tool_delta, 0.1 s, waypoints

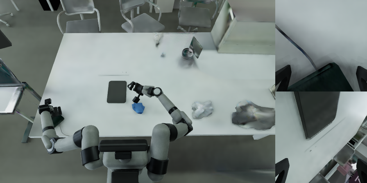R -26 1050 684, -63 61 49, -70 -71 -2, 89. L -646 1176 517, -10 94 33, 94 -1 33, 87. Camera 1193, 1 85 53, 100 -1 0

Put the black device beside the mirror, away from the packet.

R500499500500499501501 L463488490502499501502
